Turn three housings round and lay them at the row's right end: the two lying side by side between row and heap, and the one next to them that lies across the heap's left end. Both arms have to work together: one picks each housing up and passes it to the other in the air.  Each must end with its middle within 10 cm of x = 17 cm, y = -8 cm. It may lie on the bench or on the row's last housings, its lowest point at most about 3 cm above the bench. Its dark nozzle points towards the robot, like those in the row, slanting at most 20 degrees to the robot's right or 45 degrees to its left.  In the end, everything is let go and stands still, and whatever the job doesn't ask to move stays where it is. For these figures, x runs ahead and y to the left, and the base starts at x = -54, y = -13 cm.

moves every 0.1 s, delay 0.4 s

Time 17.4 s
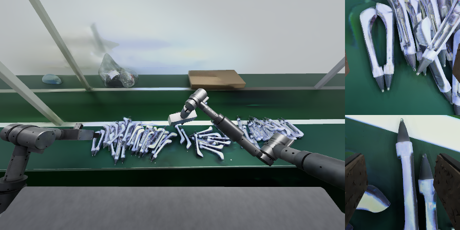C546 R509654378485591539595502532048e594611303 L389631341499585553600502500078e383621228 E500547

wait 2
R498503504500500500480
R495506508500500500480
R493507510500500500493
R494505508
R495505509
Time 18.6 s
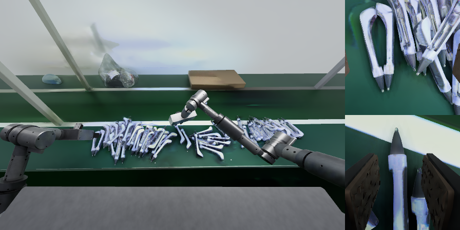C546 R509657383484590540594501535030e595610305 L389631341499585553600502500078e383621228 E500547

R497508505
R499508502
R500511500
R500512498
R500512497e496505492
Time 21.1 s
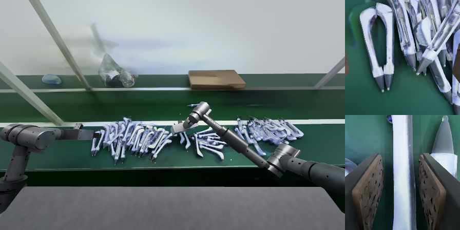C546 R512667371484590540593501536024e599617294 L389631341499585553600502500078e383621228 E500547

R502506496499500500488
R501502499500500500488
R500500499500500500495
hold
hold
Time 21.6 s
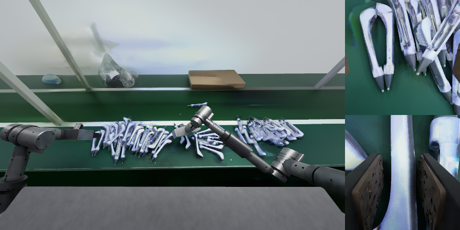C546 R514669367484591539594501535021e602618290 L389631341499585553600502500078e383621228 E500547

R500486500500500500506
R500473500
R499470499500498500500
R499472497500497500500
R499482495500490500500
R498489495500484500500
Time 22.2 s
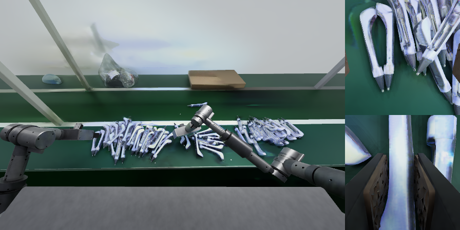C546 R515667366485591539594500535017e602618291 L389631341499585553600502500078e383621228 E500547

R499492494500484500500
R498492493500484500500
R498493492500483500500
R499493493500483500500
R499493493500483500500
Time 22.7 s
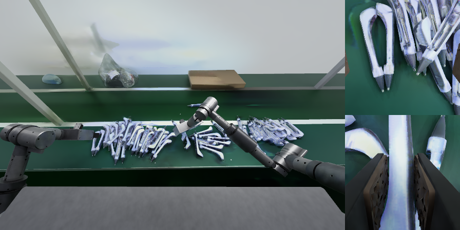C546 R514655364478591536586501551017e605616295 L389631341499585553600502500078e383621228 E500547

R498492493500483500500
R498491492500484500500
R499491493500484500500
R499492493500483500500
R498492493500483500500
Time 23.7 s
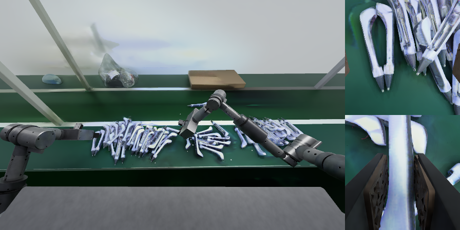C546 R511646355460590516536500593017e615610303 L389631341499585553600502500078e383621228 E500547

R498491493500484500500
R499495496500491500500
hold
hold
hold
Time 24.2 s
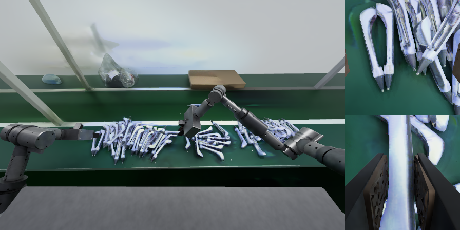C546 R510642352457590503505500600017e616606307 L389631341499585553600502500078e383621228 E500547

L508501504500503500500e500501504
L528504513500510498500e499504516
L556506524500519497500e498507531
L580506530500528497500e498508546
L597505530500535496500e500507558
L609501526501540497500e502504567
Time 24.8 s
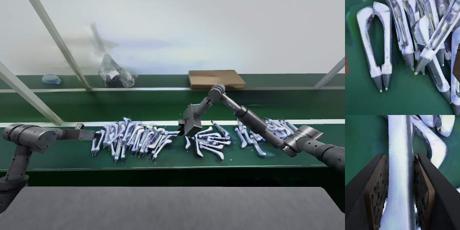C546 R510641351457590501500499600017e616605309 L392632342501585553600501496078e383621230 E500547

L610497517501541499500e504499573
L608494508501542500500e508492577
L597492501502541501500e510486576
L583492496502538501500e512480570
L569490494502534502500e513476566
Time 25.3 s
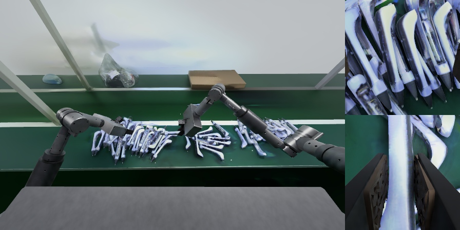C546 R510641351457590501500499600017e616605309 L434636354532584543584496446078e383624253 E500547

L554490494501529503500e514474557
L540491495501523503500e513476546
L527492496501516502500e510480533
L515495499501509501500e505488519
L505497501501503501500e502495507
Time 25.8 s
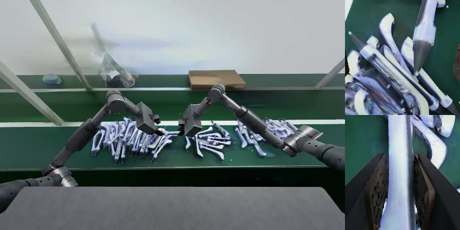C546 R510641351457590501500499600017e616605309 L485633353552585510521498402078e389616292 E500547

L501499500
hold
hold
hold
L502506499500500499460
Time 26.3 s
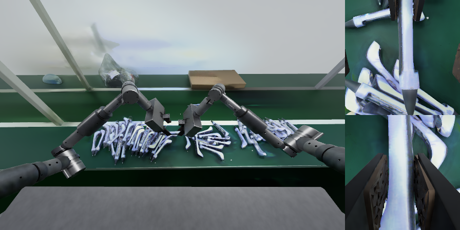C546 R510641351457590501500499600017e616605309 L496631352550586500501500400078e393608305 E500547

L503511498500500499460
L504513497500500500476
L504513497499500500492
L503508498
L504508499500500500493
L506511500501501500494
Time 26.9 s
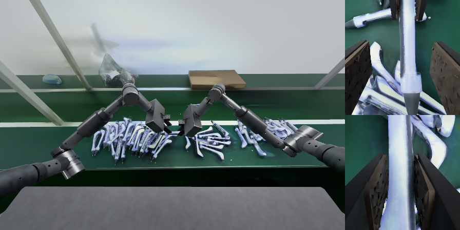C546 R510641351457590501500499600017e616605309 L496633352550586501501501400041e392609304 E500547

L507512500
L507511499
L504506499499500500479
L501501500499500500479
L500500500500500500493
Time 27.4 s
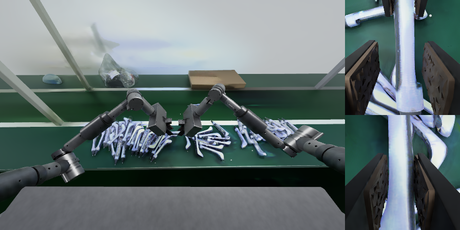C546 R510641351457590501500499600017e616605309 L498639351550586501500501400031e393610302 E500547

L500500500500500500494
L500500500500500500494
L500500500501500500495
R500499500500500500520 L500500500500500500505
R500499500500500500520
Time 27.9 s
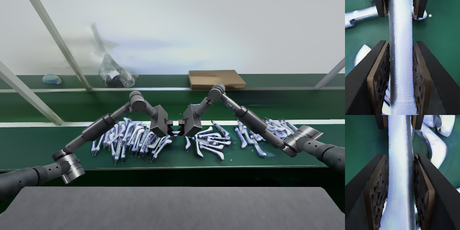C546 R510641351457590501500500600017e616605309 L500641351550586500500500400015e394611302 E500547

R501494500500500500506 L500506500500497500500
R503488500 L500512500500495500500
R504486501 L501512497500489500500
R504486501 L501509495500484500500
R505495502500507500500 L501508493500483500500
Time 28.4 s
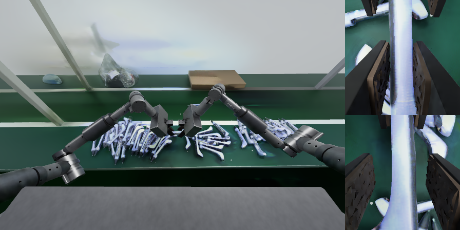C546 R510641351457590500500500600037e616605309 L500642351550587501501500400015e394611301 E500547

R506503503500514500500 L502508492500482500500
R507506502500515500500 L502507493500482500500
R507506503500515500500 L502507492500482500500
R507507503500516500500 L502507492500481500500
R506507503500516500500 L501507492499482500500
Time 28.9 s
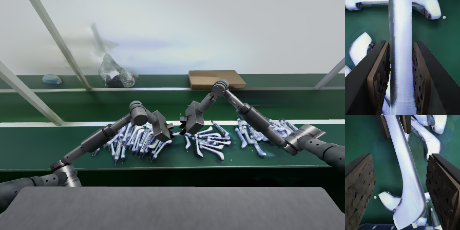C546 R513636352457590503508500600037e617604309 L500647350548587513526501403015e395616292 E500547

R506507502500515500505 L502507492500482500500
R505507502500515500505 L502507493500481500500
R505508502500516500500 L502507491500482500500
R505508502500516500500 L502507491500482500500
R505508502500515500500 L502507492499481500500
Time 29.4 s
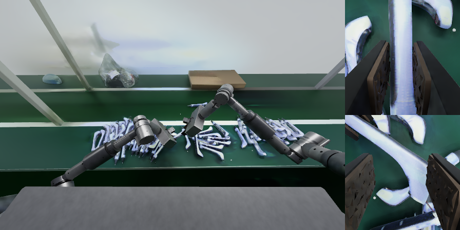C546 R517640354461591515537500593038e620608303 L501650346541586530558501419015e400621279 E500547

R504508502500515500500 L502507492499481500500e509500496
R504509502500516500500 L502506492500482500500e507499501
R504509501500516500500 L501506494501483501500
R504508501500515499505 L500507494500482501500
R504508502500515499505 L502507492500482500500
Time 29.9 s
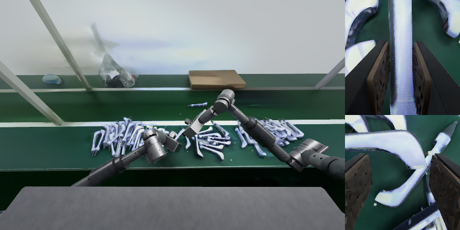C546 R520644355466591525561501579041e619612298 L502653343530586541581500441015e407623269 E500547

R504508502501516500500 L501507493500484500500e508497508
R504508501500515500500 L501508495500487500500e503497516
R502505500500508500500 L501504499501493500500
R502503500500506500500 L501504500
R503504501500508500500 L500507499e493498514
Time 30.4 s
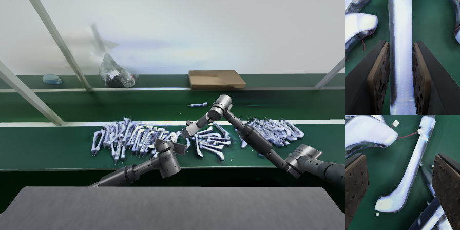C546 R522649357476591535583500555046e615616293 L503657338513586549597499476015e415623266 E500547

R502504501500508500500 L500507499e491498518
R502504501500507500500 L500505501
R502503501500507500505 L500505501
R502503500500506500505 L500505500
R501503500500505500500 L500505500e495497513
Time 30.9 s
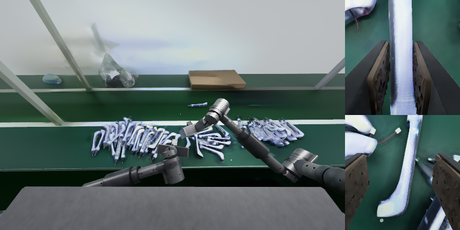C546 R523651357482590539592501540046e612618290 L503661336508586549599499485015e415622270 E500547

R501503501500505500500 L500505500e494497516
R501502501500505500500 L499503501
R501502501500504500500 L500503500
L500503500
L500502500e498497510
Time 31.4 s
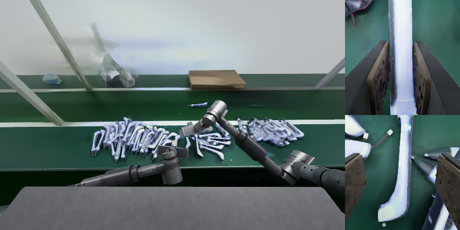C546 R524653357487590541596501529051e609619288 L503664336508586549599499485015e412621274 E500547

L500502500e497497512
L500502501
L500502500
L500502500
L500503500
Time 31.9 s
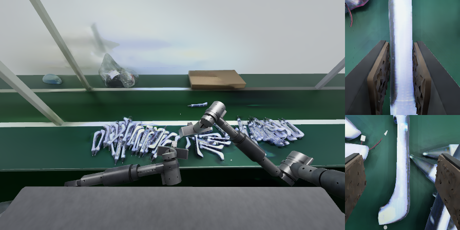C546 R524653357489590541597501525051e608619288 L503666336508586550599499485015e411621277 E500547

L500503500e498497509
L500502500e498497511
L500501501
L500502500
L500502500
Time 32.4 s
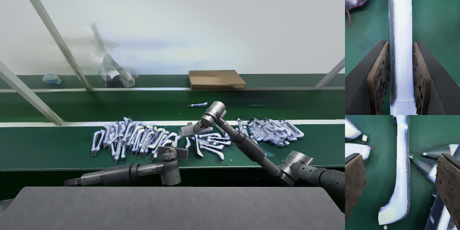C546 R524653357489590541597501525051e608619288 L503667337508586550599499485015e410620279 E500547

L499502500
L500501500500500500514
L500500500500500500508e500498505
Le500498505
hold
